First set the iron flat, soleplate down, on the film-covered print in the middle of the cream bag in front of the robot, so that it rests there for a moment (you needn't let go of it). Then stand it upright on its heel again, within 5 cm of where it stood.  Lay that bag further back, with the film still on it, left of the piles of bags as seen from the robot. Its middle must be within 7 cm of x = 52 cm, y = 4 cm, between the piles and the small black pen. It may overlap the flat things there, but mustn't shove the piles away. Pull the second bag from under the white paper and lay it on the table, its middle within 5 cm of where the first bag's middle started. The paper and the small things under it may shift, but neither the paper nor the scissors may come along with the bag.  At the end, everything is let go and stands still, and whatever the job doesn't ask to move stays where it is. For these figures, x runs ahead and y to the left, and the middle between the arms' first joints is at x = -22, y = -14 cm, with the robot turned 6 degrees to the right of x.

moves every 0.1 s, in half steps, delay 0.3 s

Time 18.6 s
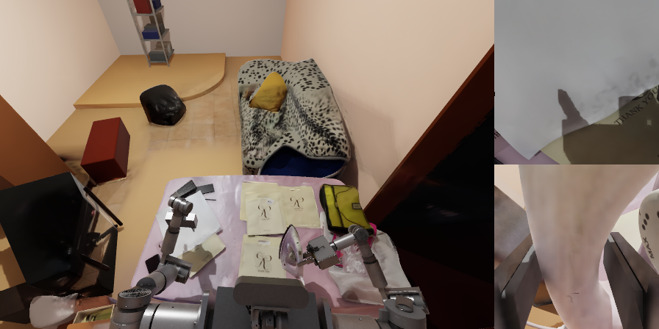C548 R555752325411536474500559581028e655770289 L411789381498600501600502496080e402768324

R507508500503500505490e502504487
R514516501508500505490e506508475
R523526500510500505490e509508464
R529532498514500508490e513508452
R535542495517500508490e517508443
R540546492519500507490e517508436
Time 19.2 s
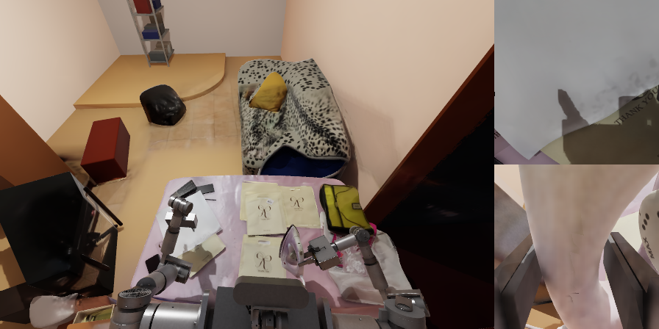C548 R557754325409534475497553585028e656771284 L411789381498600501600502496080e402768324

R546550491519500507490e516506431
R550554486521500508490e519502427
R551556480523500507490e521498424
R552556478522500505490e521494424
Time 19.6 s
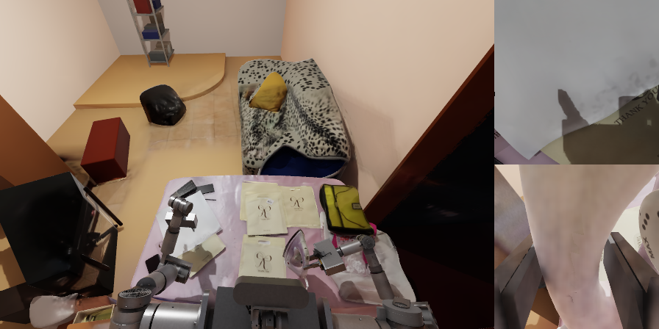C548 R566765323407531480493537593028e660772270 L411789381498600501600502496080e402768324

R553556475521500504490e519490427
R552554470520500502490e518488430
R548548468519500500490e519486435
R545544470519500500490e516484441
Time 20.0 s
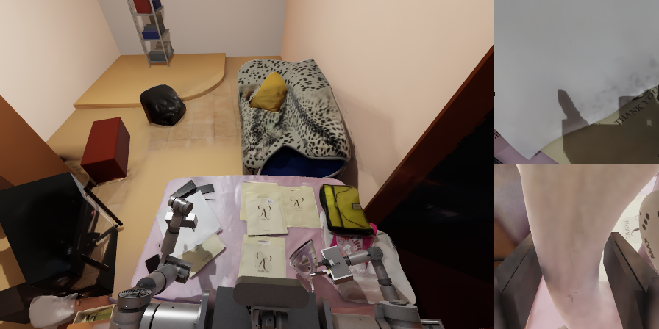C548 R576775320406530484491521597028e663771257 L411789381498600501600502496080e402768324

R540536473516498499490e513484452
R532530476513498499490e512486462
R523522481511500498490e508488471
R515512486e505494481
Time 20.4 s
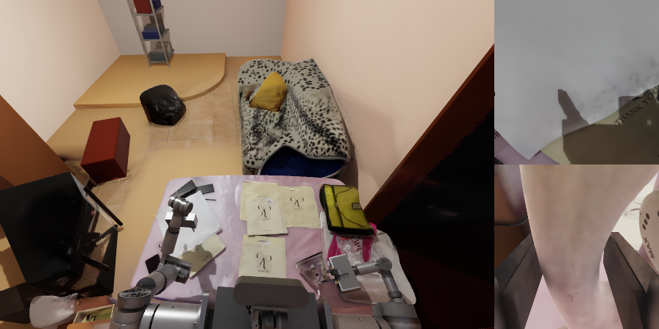C548 R586784314406532489490505599028e666768245 L411789381498600501600502496080e402768324

R506504494e501498494
hold
hold
hold
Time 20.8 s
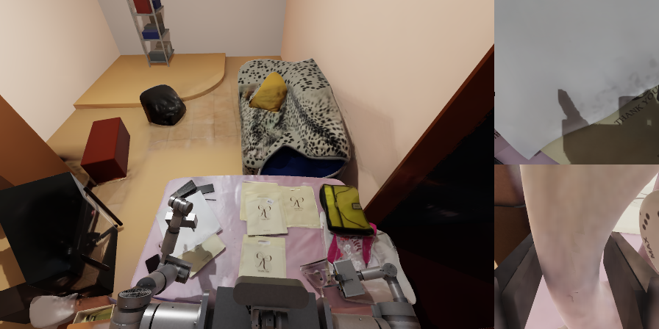C548 R588786312406533490490502599028e667767241 L411789381498600501600502496080e402768324

hold
R500502500
R500504500
R500506500
R500506500
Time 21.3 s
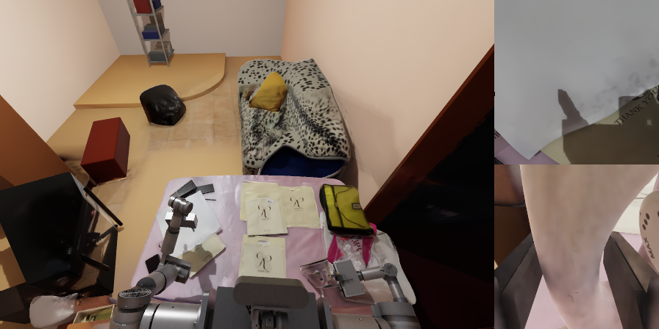C548 R588786312406533490490502599028e667767241 L411789381498600501600502496080e402768324

R500504500
R500504500
R500506500
R500504500
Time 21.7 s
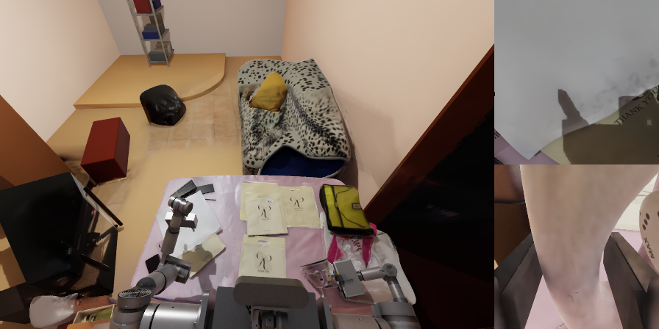C548 R589787312406534490490502599028e667767241 L411789381498600501600502496080e402768324

R500504500
R500504500
R500504500
R500504500
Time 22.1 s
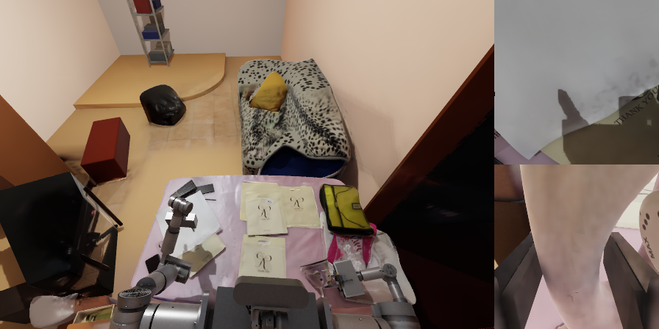C548 R589788312406534490490502599028e667767241 L411789381498600501600502496080e402768324

R500504500
R500506500
R500506500
hold
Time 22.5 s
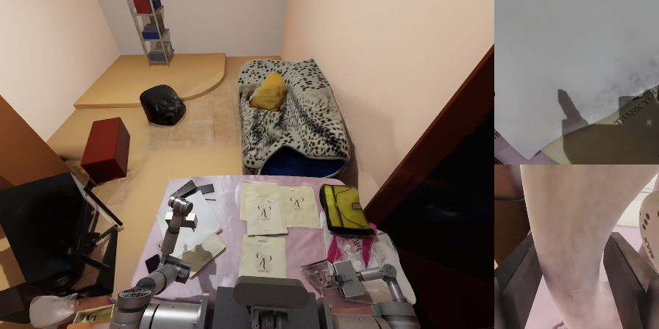C548 R589789312406534490490502599028e667767241 L411789381498600501600502496080e402768324

R500504500
R500506500
R499506498
R500500500
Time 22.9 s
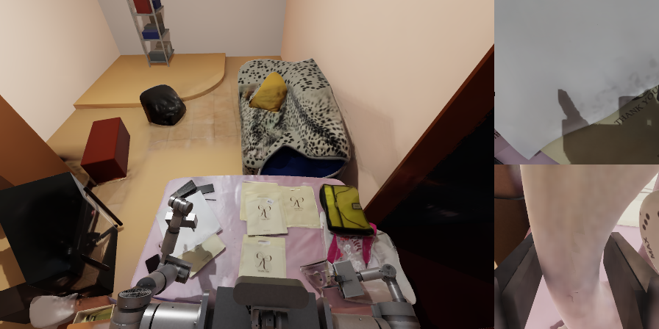C548 R589789312406533490490501599028e666767241 L411789381498600501600502496080e402768324

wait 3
R500502500500500500519
R500502500500500500519
R500502500500500500512
hold
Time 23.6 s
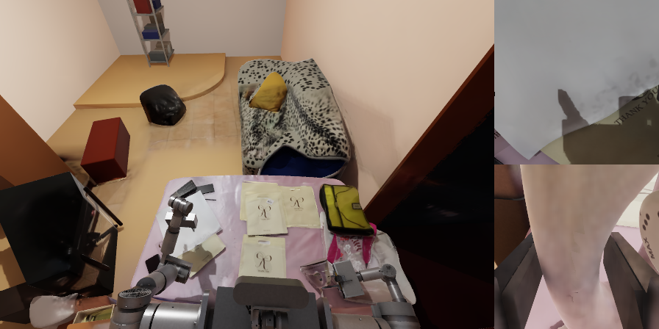C548 R589790312406533490489500599040e666767241 L411789381498600501600502496080e402768324

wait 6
R548486506e520484506
R640454515e556454519
R661442521e566444523
R585468516e537468515
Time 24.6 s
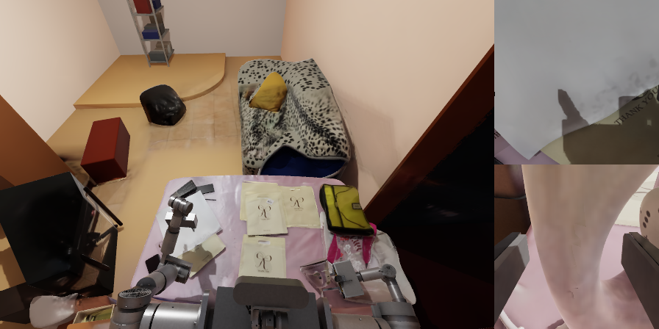C548 R596787312406532489489501599046e670764242 L411789381498600501600502496080e402768324

R522492505
hold
hold
hold
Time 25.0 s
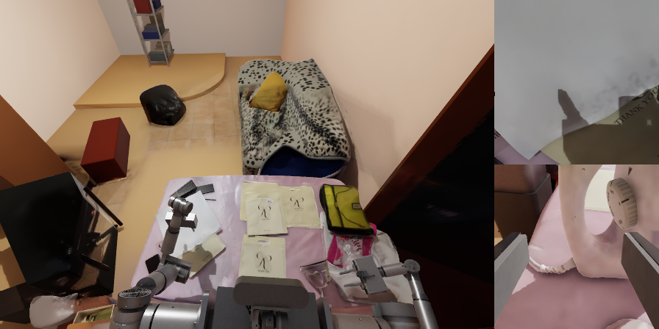C548 R612781315406533490490500599046e676759244 L411789381498600501600502496080e403768324

L512502500500504500500e504500500
L546506502501518497500e515502502
L589510504502534496500e530504503
L633514498502548496500e547504504
L671514484503562493500e560504503
L697510469504572491500e571504501
